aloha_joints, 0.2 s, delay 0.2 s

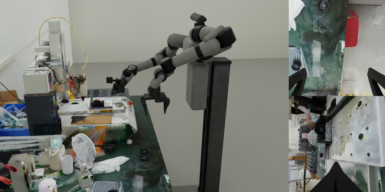R joints -9 61 -20 -104 112 34 -8, 489 -176 229, 56 73 -39, 0 -47 -89, 0. L joints -65 101 -75 -129 -1 19 -64, 280 357 313, -4 2 -100, -100 -4 4, 89. Camera 472 1804 931, -9 -94 -34, -100 9 0
[-1.126, 1.768, -1.311, -2.247, -0.022, 0.323, -1.114, 0.99, -0.154, 1.057, -0.354, -1.813, 1.961, 0.597, -0.141, 0.00]

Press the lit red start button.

[-1.126, 1.768, -1.311, -2.247, -0.022, 0.323, -1.114, 0.99, -0.044, 1.391, -0.299, -2.014, 1.940, 0.478, -0.194, 0.00]
